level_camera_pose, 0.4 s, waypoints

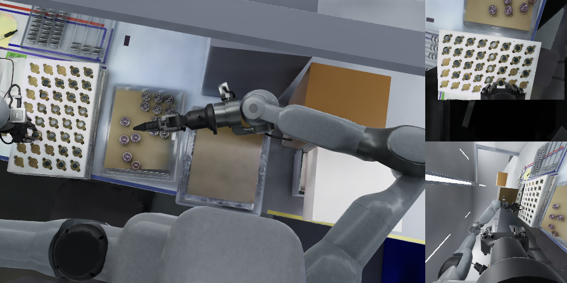R -181 942 208, -98 10 -14, 8 98 17, 70. L -588 1237 254, 0 100 0, 7 0 -100, 31. Camera 1320, 0 98 18, 100 0 0
R455735302402510486508598517070 L353809313500600500507500400031

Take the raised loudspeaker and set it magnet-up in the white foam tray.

L353809313500600500508500400047
